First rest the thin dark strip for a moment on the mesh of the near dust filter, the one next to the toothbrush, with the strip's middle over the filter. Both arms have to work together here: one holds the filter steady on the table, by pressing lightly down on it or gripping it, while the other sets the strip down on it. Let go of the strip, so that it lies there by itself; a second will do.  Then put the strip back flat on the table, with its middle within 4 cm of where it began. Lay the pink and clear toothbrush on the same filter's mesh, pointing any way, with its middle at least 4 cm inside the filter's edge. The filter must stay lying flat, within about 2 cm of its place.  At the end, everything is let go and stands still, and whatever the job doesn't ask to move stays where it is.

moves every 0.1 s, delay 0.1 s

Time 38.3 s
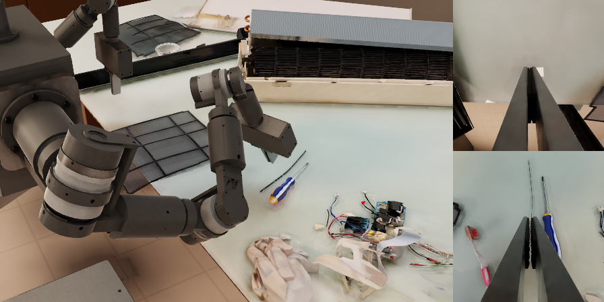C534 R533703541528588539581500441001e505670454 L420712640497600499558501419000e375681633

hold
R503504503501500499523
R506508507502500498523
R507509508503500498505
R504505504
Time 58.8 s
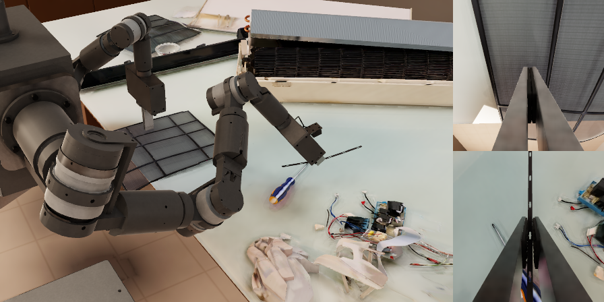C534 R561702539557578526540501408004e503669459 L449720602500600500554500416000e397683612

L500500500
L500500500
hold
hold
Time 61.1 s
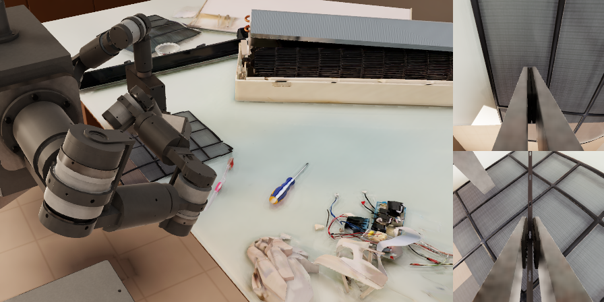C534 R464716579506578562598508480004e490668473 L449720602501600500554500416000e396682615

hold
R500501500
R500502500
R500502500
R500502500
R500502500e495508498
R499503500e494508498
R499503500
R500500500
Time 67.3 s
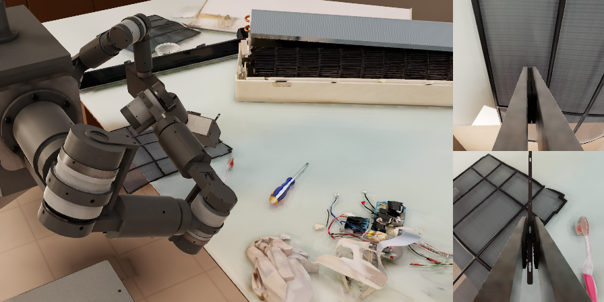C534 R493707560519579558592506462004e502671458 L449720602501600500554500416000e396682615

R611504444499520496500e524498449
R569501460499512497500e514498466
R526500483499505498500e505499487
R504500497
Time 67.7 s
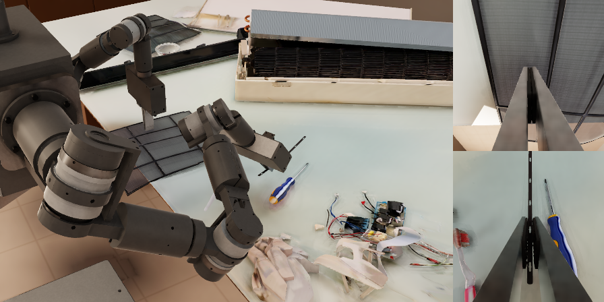C534 R533709542537578550581500441004e511670440 L449720602501600500554500416000e396682615

hold
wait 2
R500506500
R500512500
R500514500
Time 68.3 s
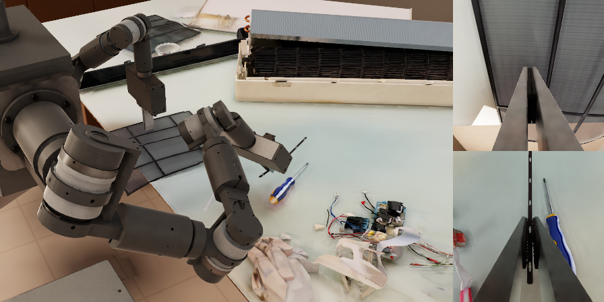C534 R533710542537578550581500441004e511671439 L449720602501600500554500416000e396682615

R500510500
R500510500e492512499
R500513500e491513498 Le499496507
R499514500 Le499496508
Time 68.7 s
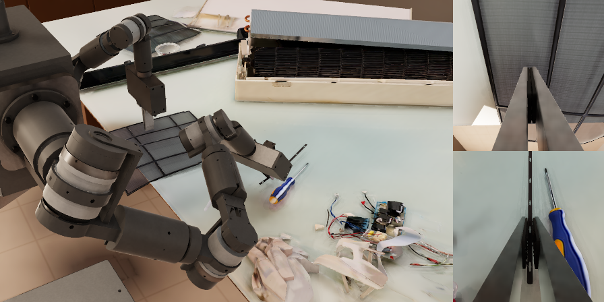C534 R533716542537578550580500440004e509674439 L449720602501600500554500416000e396682615

R500510500
R500506500
R500505500
R500503500501500501518
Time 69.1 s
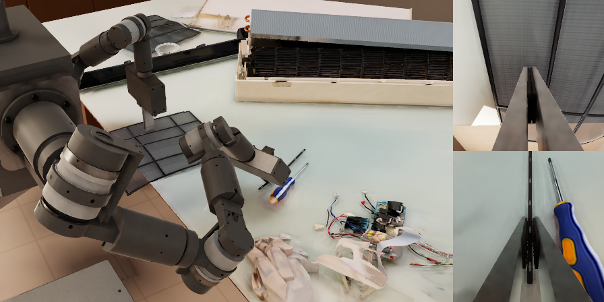C534 R533719542537578550581500441004e507676438 L449720602501600500554500416000e396681617

R500501500501500501518
R500500500500500500505
hold
hold
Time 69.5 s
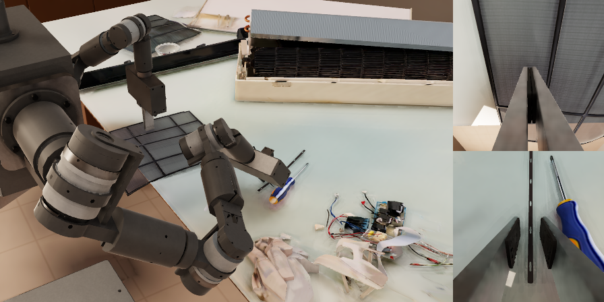C534 R532720542536578551581501441022e507676438 L449720602501600500554500416000e396681617

hold
R500494500 L500494500
R500488500 L500487500
R500472500500500500512 L494471508
R500456500500500500512 L488456518e507477519
R501472501e502494508 L493473512e503484516
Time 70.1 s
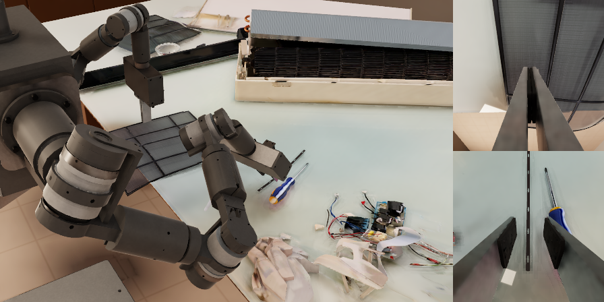C534 R533712541536579550580501440032e509674439 L447711604500600500554500416000e398678618

R501494501e497503504 L499494504
L500500500
hold
hold
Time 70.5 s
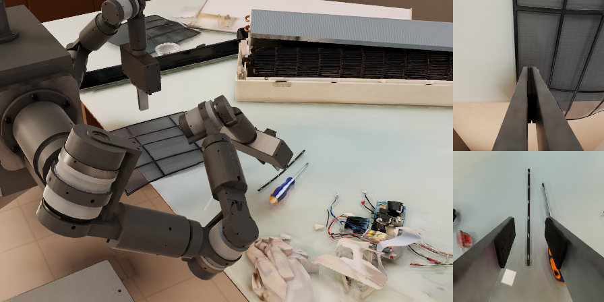C534 R533707542536578551580501440034e509673441 L446706607500600501554500416000e399674622

R480501498498494501500e499502498
R438503491495481503500e499504495
R411504481492472504500e498505492
R428503480493477503500e498504495
R471501490497491501500e499502498
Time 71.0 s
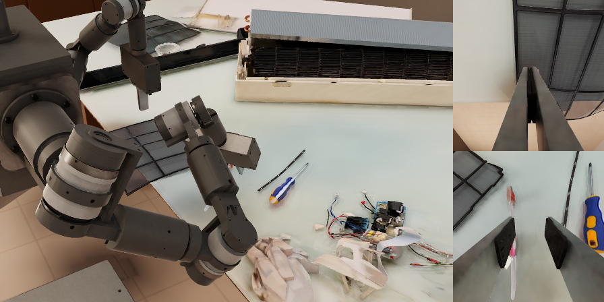C534 R506708537518583552594501466034e509674439 L446706607500600501554500416000e399674622

R496500498
hold
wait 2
R499506503
R498511505
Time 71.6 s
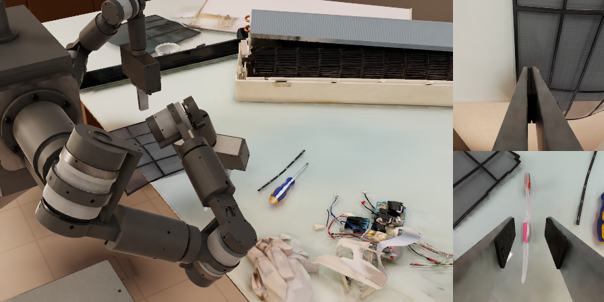C534 R502708535515584551596500471034e508675439 L446706607500600501554500416000e399674622

R497512505501501500500
R497512505e490512501
R498512505500501500500e490511503
R499512503
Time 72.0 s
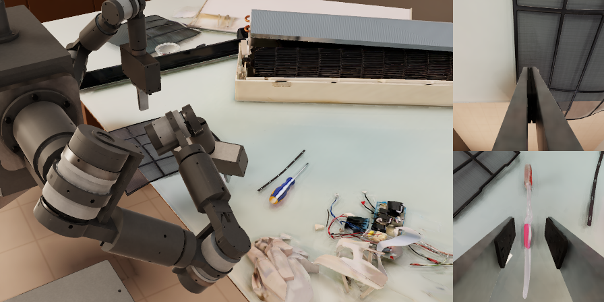C534 R501714537516584551595500469034e506678439 L446706607500600501554500416000e399674622

R500513501
R500513500
R500509500
R499507500
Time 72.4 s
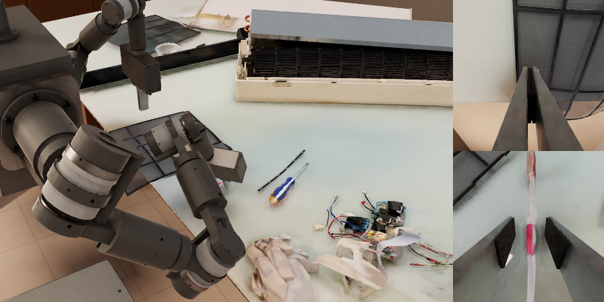C534 R501719538516584552595501469034e504680438 L446706607500600501554500416000e399674622

R500503500500500500474
R500501500500500500474
R500500500500500500493
hold
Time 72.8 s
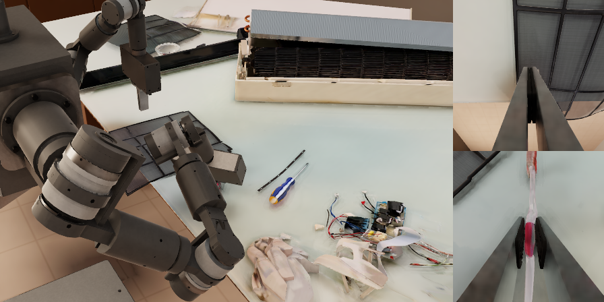C534 R500720538516584552595501469011e503681438 L446706607500600501554500416000e399674622

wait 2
R500494500500500500505
R500488500
R500471500
R500456500
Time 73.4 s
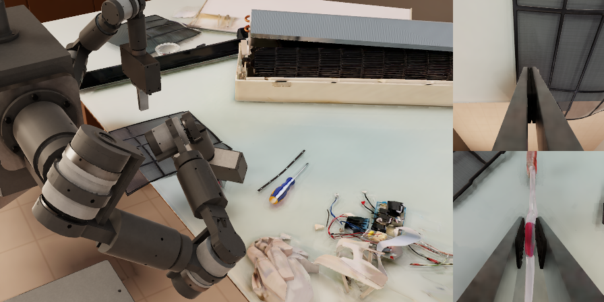C534 R501716537516585551595500469011e504679439 L446706607500600501554500416000e399674622

R500472501e502493512
R500494501e497502504
hold
hold
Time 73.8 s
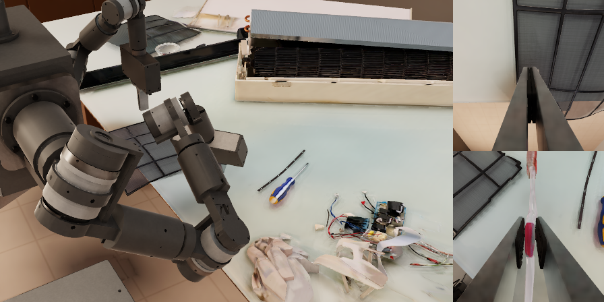C534 R501707538517584551595500469011e505676443 L446706607500600501554500416000e399674622

hold
R495501506500499501500e499499505
R481504523500496503500e496496518
R464507543500492504500e492491533
R452507555500489504500e487485544
